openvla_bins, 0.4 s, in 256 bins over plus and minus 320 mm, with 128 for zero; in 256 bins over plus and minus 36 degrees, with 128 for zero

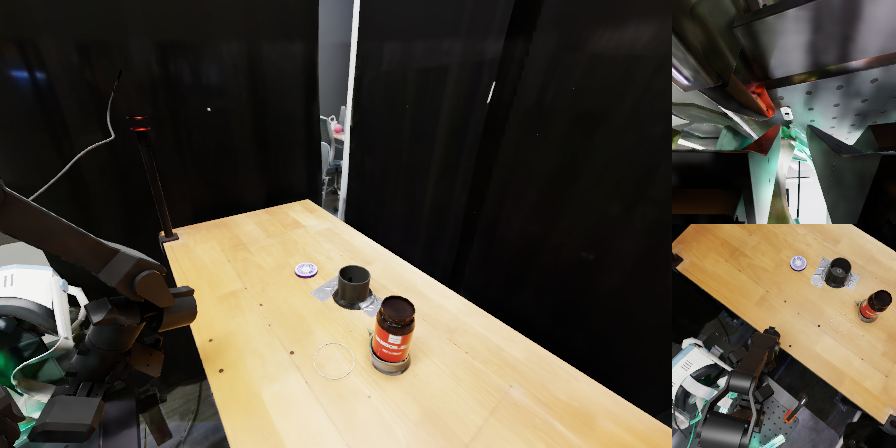R -406 276 423, -57 80 17, 34 42 -84, 23. Camera 485, 4 -89 -46

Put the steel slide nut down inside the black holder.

126 131 128 128 127 125 67
